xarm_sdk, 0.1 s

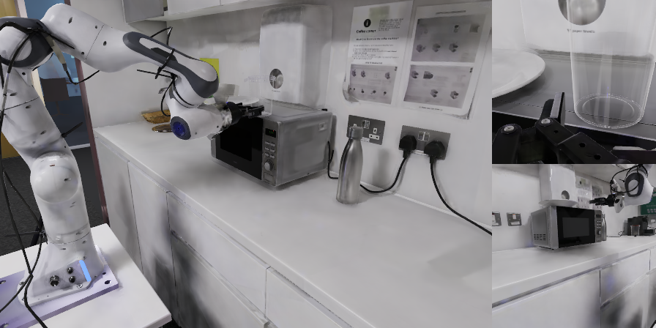R 619 -87 292, 96 26 4, 26 -96 1, 88. Camera -81 -937 483, 58 74 -35, 78 -62 0
arm.set_servo_cartesian([619.3, -86.6, 292.3, 19.1, -87.9, 176.2])
arm.set_gripper_position(848)

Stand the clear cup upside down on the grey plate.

arm.set_servo_cartesian([650.3, -79.4, 288.6, 23.5, -88.5, 171.8])
arm.set_gripper_position(846)
